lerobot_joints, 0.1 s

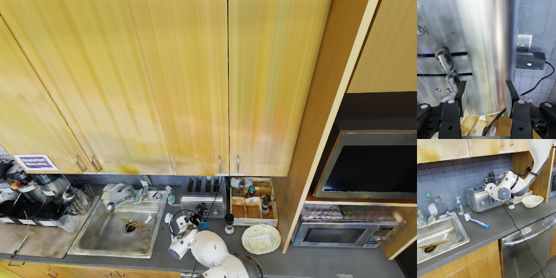R joints 5 26 22 -116 -122 123 50, 713 189 182, 91 -32 -25, 23 -10 97, 46. Camera -2 37 1286, 79 9 -61, 6 -100 -7
{"j1.pos": 5.4, "j2.pos": 25.7, "j3.pos": 21.8, "j4.pos": -116.1, "j5.pos": -122.5, "j6.pos": 122.6, "j7.pos": 50.4, "grip.pos": 52}

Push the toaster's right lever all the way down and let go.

{"j1.pos": 5.0, "j2.pos": 26.6, "j3.pos": 21.6, "j4.pos": -115.0, "j5.pos": -122.3, "j6.pos": 124.1, "j7.pos": 48.6, "grip.pos": 52}
